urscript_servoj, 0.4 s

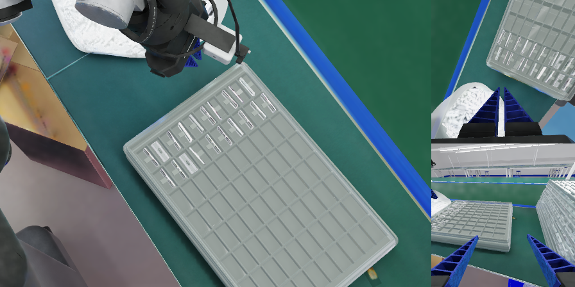R joints 66 -45 -13 -136 5 -15 -46, 234 -329 161, 93 23 -30, 23 -97 -2, 103. L joints -49 29 -24 -111 43 108 97, 409 81 141, 27 -20 -94, -86 -49 -15, 11. Camera 191 -297 1105, 17 25 -96, 83 -56 0
servoj([1.1438, -0.7786, -0.2202, -2.3745, 0.0862, -0.2673, -0.7970]) # right
rq_move(0) # right
servoj([-0.8568, 0.5014, -0.4238, -1.9338, 0.7583, 1.8892, 1.6904]) # left
rq_move(229) # left

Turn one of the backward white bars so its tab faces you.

servoj([-1.0666, 0.4512, -0.6171, -1.6735, 0.8748, 1.8675, 1.7792]) # left
rq_move(230) # left
